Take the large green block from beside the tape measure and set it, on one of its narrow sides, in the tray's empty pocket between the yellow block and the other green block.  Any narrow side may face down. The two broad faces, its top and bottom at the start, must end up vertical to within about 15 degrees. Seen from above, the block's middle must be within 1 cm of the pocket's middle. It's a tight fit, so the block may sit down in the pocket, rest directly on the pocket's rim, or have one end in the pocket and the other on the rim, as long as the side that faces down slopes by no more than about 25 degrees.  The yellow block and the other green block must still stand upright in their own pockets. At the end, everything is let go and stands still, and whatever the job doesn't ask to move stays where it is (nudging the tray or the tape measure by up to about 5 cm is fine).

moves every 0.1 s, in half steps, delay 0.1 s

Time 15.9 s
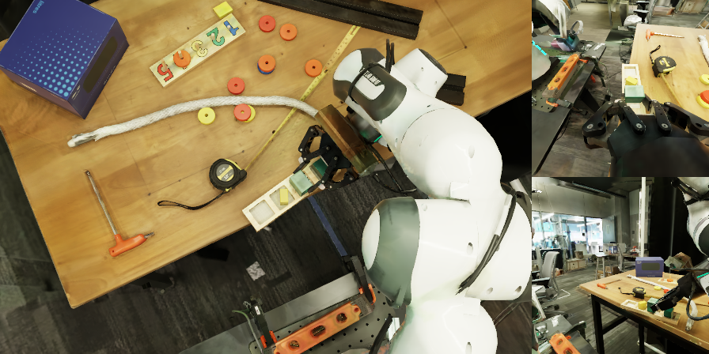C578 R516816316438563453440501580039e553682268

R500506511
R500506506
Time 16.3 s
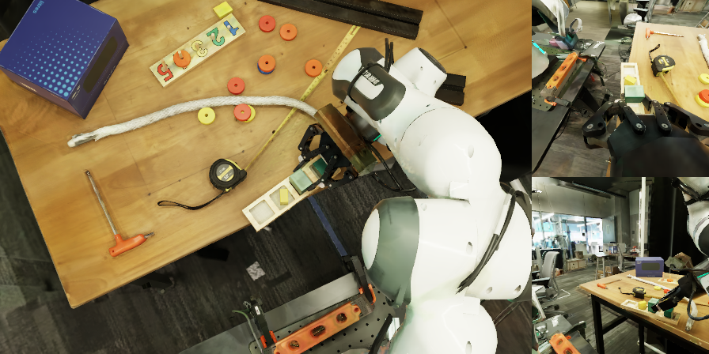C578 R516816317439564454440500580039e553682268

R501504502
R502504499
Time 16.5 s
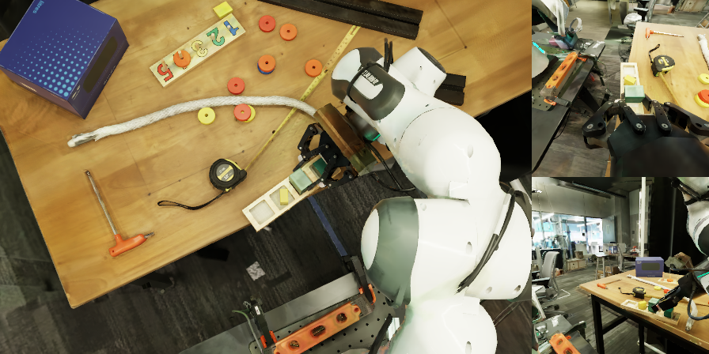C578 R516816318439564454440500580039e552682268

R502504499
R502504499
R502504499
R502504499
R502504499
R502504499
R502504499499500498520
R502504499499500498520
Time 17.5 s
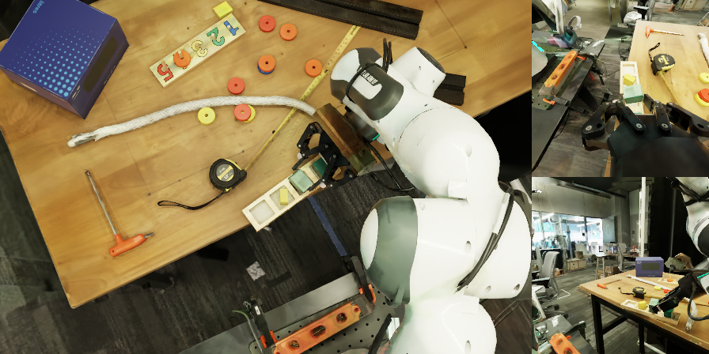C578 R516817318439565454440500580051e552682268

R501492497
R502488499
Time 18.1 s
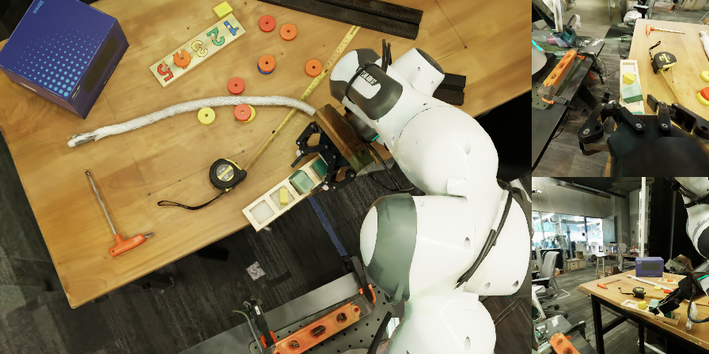C578 R516818318439565454440500580059e552683269

R500488496
R500492496
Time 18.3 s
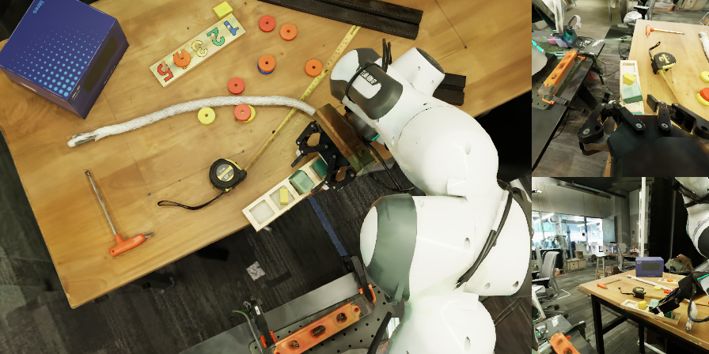C578 R516817318439565454440500580059e552683269

R504482499500500500523
R507472502500500500523
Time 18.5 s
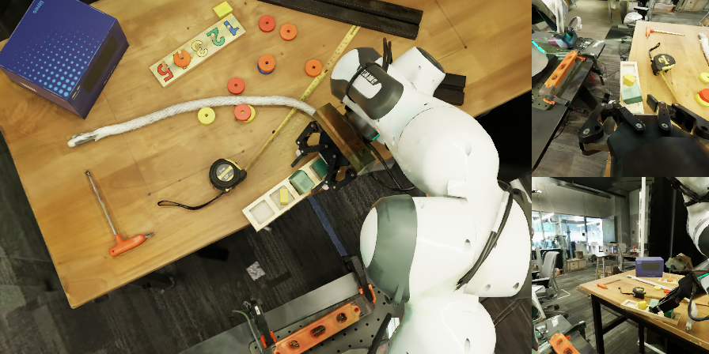C578 R516817318439564454440500580061e552682268

R516450509500500500520
R525432516499500498511
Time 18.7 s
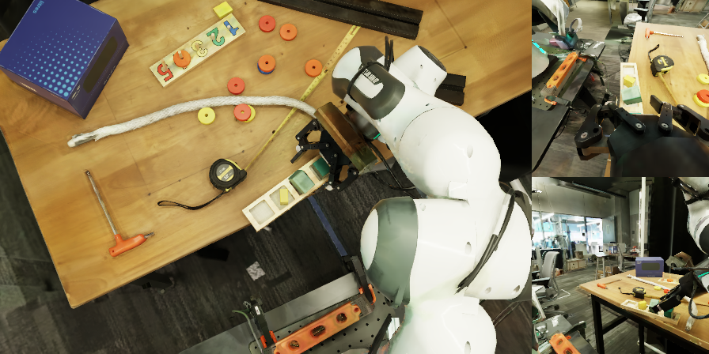C578 R517815318439564454440500580076e552682267

R536424523
R542422527
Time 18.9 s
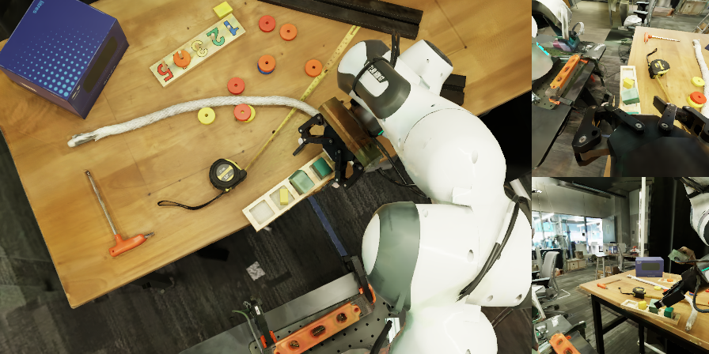C578 R519808320438564454439498579082e553680265

R542432527
R540444528
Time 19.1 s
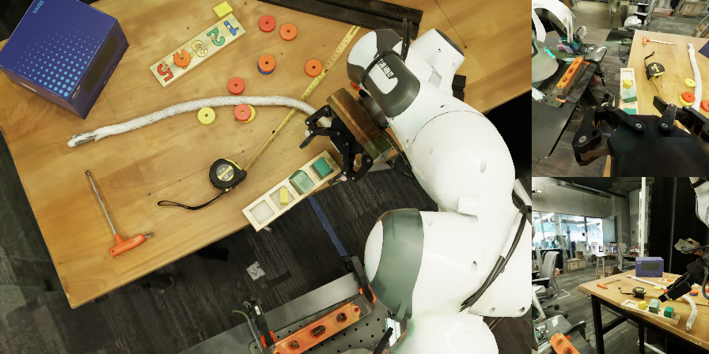C578 R522802322438564454439498579082e553678263

R527468520
R513488512
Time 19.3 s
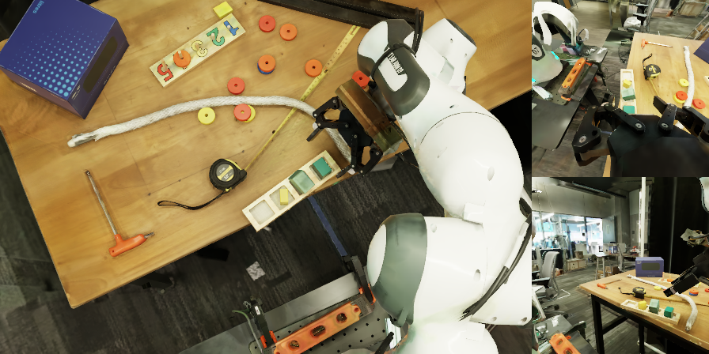C578 R524798323438564455439498579082e553678261

R504502505
R501508502
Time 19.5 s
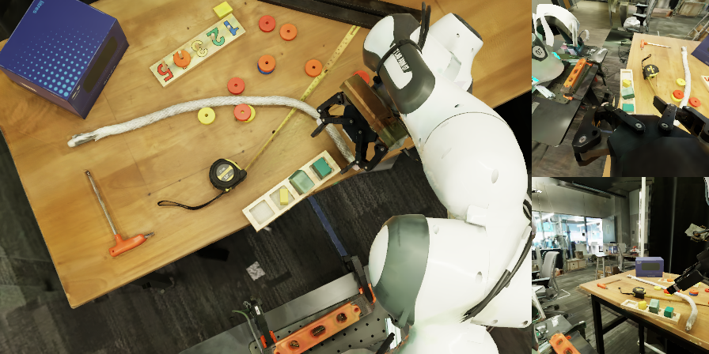C578 R526797324438564455440498580082e554677261

R499508503
R497508503
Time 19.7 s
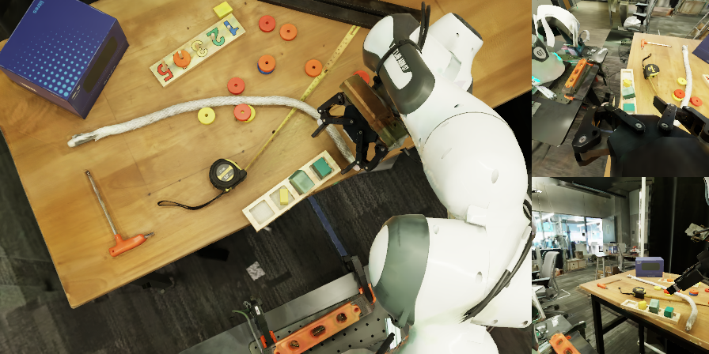C578 R526797324439565454440499580082e554677261

R495508504
R495506504
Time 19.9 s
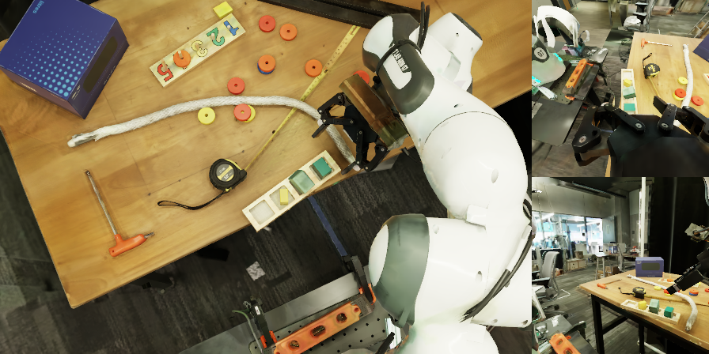C578 R526797324439565454440500580082e554678261

R497504503
R499502503
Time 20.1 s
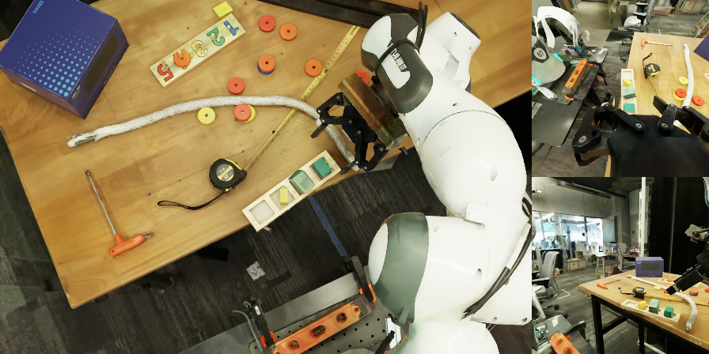C578 R525798324439564454440501580082e554678262

hold
hold
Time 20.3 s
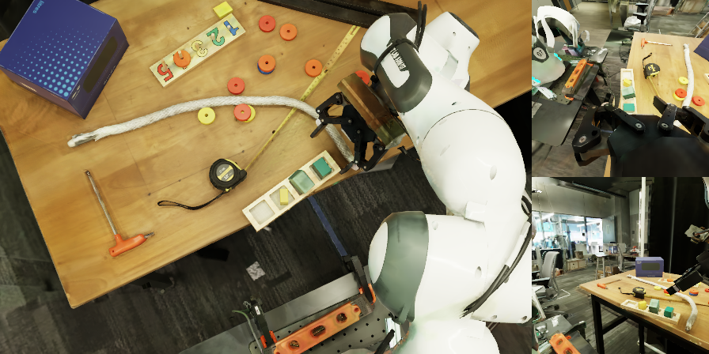C578 R525798324439564453440501580082e554678262

hold
hold
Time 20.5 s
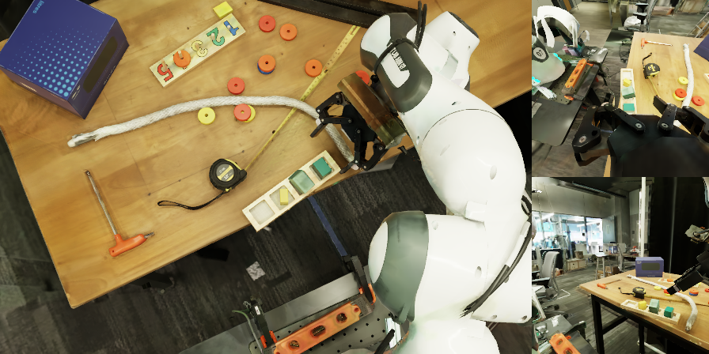C578 R525798324439564453440501580082e554678262

hold
hold
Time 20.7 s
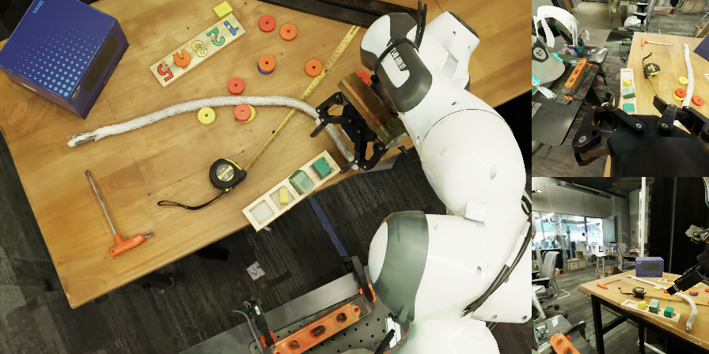C578 R525798324439564453440501580082e554678262

hold
hold
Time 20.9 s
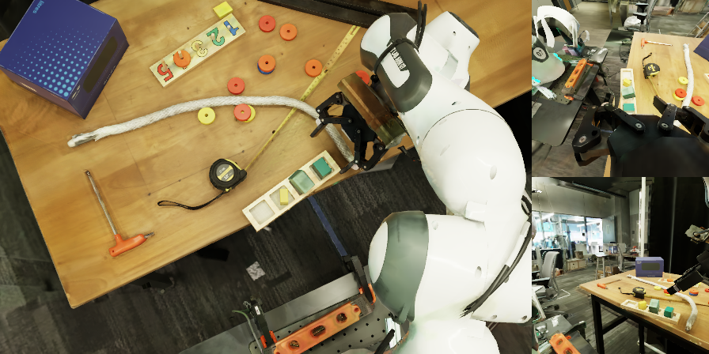C578 R525798324439564453440501580082e554678262

hold
hold
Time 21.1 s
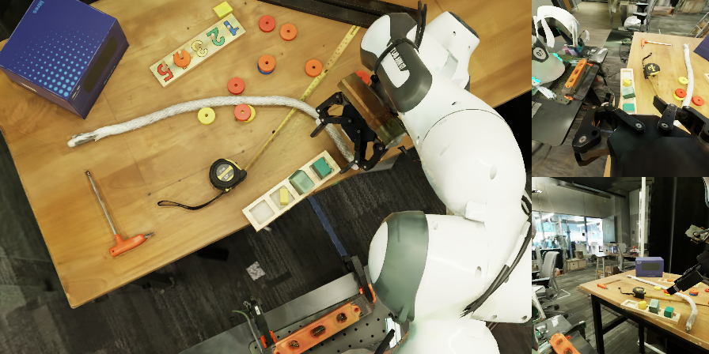C578 R525798324439564453440501580082e554678262

hold
hold
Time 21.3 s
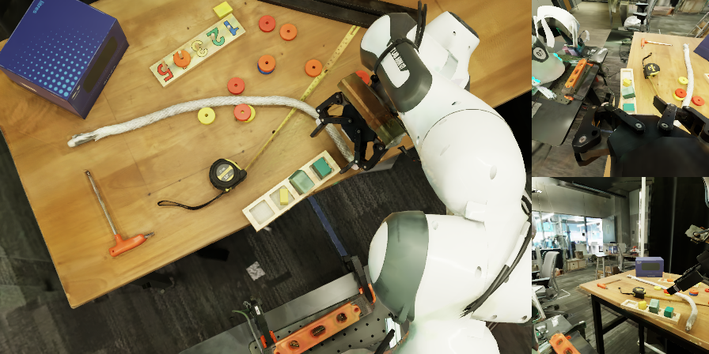C578 R525798324439564453440501580082e554678262

hold
hold
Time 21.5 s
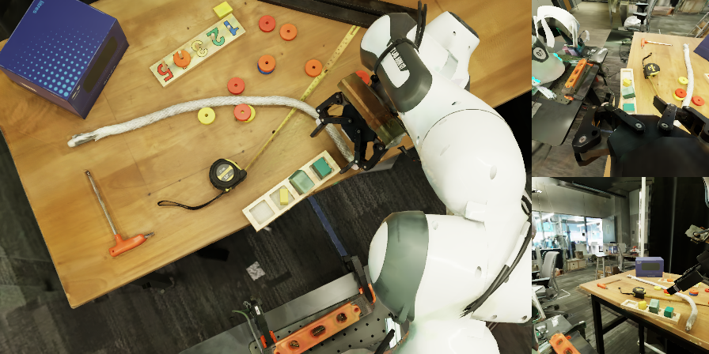C578 R525798324439564453440501580082e554678262

done
